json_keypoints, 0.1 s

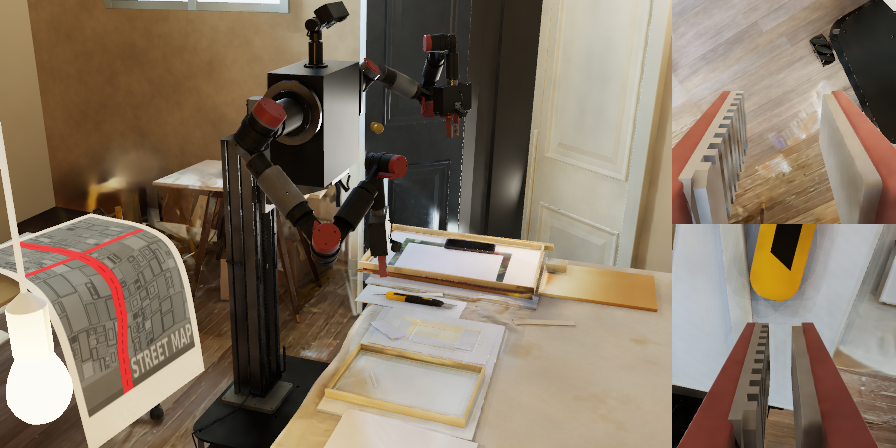R 313 -208 80, 11 1 -99, 23 -97 1, 7. L 349 459 307, 7 -5 -100, -49 -87 0, 25. Base. Head 0 58. Camera 798 -1901 853, -32 88 -34, 94 34 0
{"right": {"points": [300.5, -209.2, 199.2, 310.0, -194.3, 79.8, 316.3, -220.8, 80.0]}, "left": {"points": [340.3, 464.7, 426.4, 338.3, 439.6, 306.9, 360.3, 478.5, 306.7]}, "base": [0.0, 0.0, 0.000], "head": [0.000, 1.012]}

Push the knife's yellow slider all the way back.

{"right": {"points": [300.3, -207.8, 196.0, 317.7, -188.5, 77.5, 324.2, -223.8, 78.1]}, "left": {"points": [340.6, 464.9, 426.2, 338.8, 440.1, 306.8, 360.3, 478.2, 306.6]}, "base": [-0.1, 0.0, -0.001]}
